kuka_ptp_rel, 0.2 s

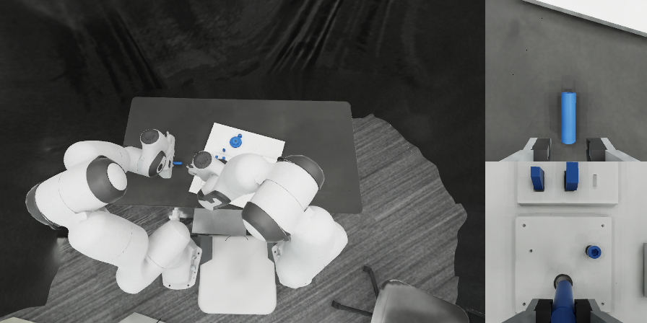R joints 37 19 10 -141 -10 160 118, 315 106 73, 0 0 -100, -31 -95 0, 16. L joints 44 21 -29 -149 36 163 118, 416 309 52, -1 -1 -100, -100 2 1, 26. Camera 39 -43 1177, 31 1 -95, -2 -100 -1

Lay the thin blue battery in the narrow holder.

R: PTP_REL {A1 -0.01, A2 0.06, A3 -0.06, A4 0.03, A5 0.02, A6 0.05, A7 -0.07}
R: GRIP(0.0)
L: PTP_REL {A1 -0.55, A2 0.19, A3 0.49, A4 0.16, A5 0.53, A6 0.05, A7 -0.41}
L: GRIP(26.4)
